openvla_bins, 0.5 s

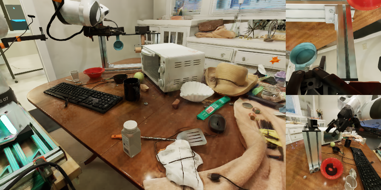R -272 -353 966, -8 35 93, -99 9 -11, 84. Camera 375, -3 -88 -47

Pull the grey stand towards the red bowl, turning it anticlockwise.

129 127 127 129 128 128 254
